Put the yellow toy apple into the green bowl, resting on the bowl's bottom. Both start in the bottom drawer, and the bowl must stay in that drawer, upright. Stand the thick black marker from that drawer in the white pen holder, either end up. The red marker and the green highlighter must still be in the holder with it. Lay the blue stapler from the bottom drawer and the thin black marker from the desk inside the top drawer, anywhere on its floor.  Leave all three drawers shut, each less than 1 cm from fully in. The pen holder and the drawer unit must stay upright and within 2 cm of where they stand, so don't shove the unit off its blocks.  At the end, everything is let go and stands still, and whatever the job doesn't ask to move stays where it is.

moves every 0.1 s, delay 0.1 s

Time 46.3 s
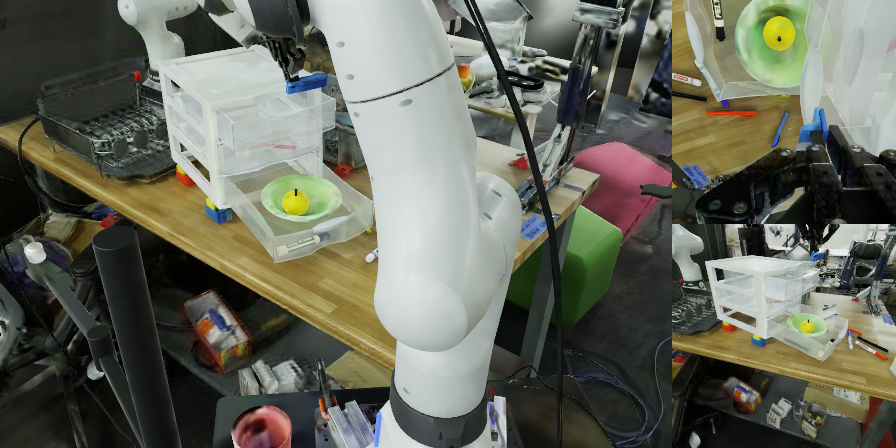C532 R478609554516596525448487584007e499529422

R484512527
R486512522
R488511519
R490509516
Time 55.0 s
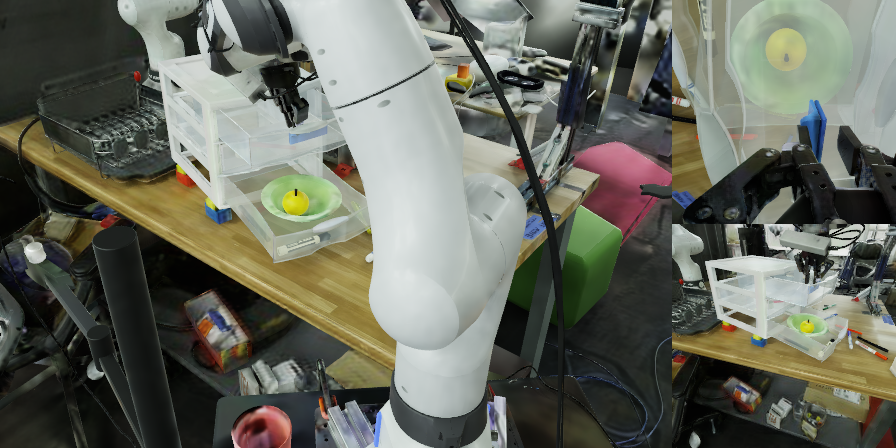C532 R479631553515596525447487584024e496532425

R514427489498495499506
R526444480496490499505
R537464474495485499500
R540483472494484499500
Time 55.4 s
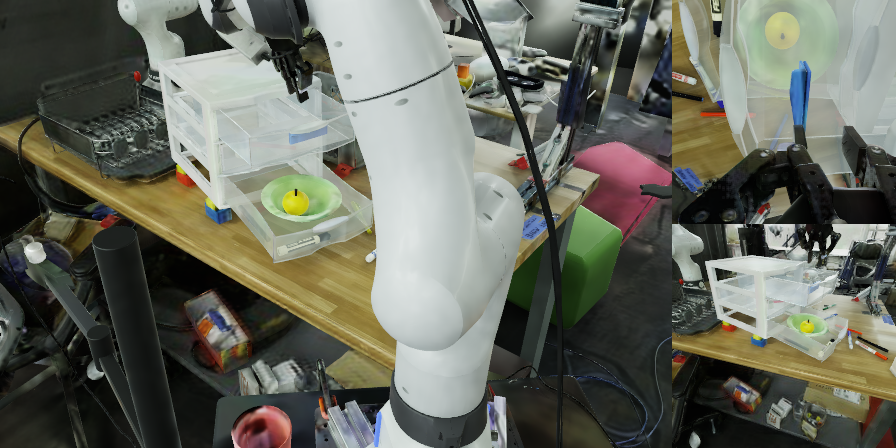C532 R484613553514596525442487581030e502527421

R543496468494482499500
R543502466493480500500
R542502466494479500500
R543503467495478501500
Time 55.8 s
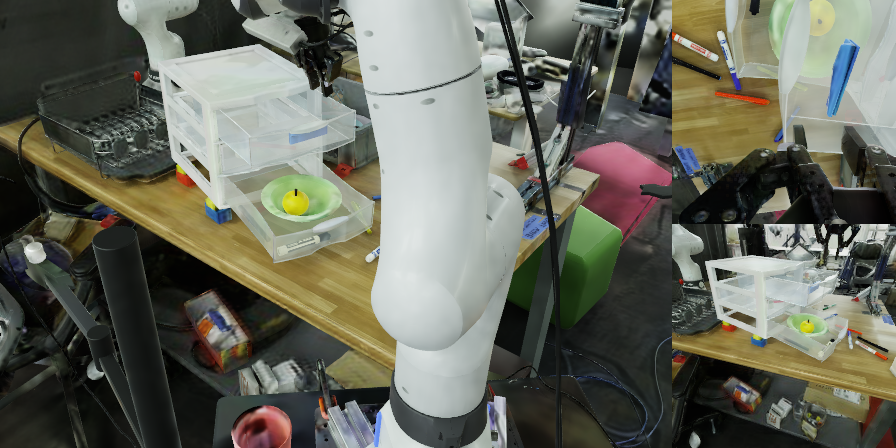C532 R496612546512597521431493572030e511522417

R543504468495477501500
R538505470496478501500
R537511471496477501500
R536517472496475501500
